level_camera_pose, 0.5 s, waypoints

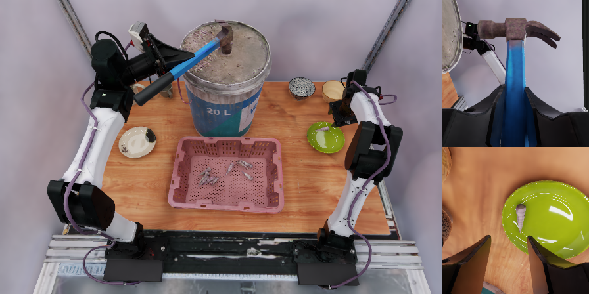R 420 877 646, 23 91 35, 17 31 -93, 46. L -89 479 548, 87 -10 48, 0 -98 -20, 25. Camera 968, -2 86 51, 100 2 0
R605719412523591535517531407046 L478620387587490548500402480025

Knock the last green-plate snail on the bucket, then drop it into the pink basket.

R606721410523592532515529406046 L478620387587490549500402480000
